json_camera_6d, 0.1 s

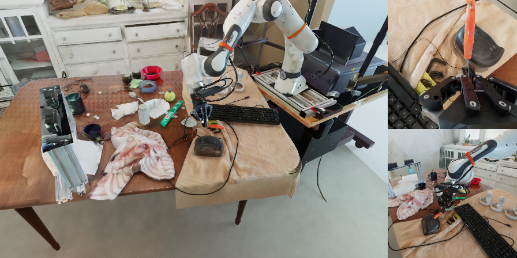R 56 -22 1231, 25 94 23, -76 33 -55, 5. Camera 877, 1 -74 -67
{"arm": {"position": [0.056, -0.022, 1.231], "rotation": [0.598, 0.040, -0.800, -0.763, 0.334, -0.554], "gripper": 0.005}}

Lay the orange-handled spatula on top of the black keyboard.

{"arm": {"position": [0.083, -0.028, 1.199], "rotation": [0.626, -0.050, -0.778, -0.709, 0.377, -0.595], "gripper": 0.000}}
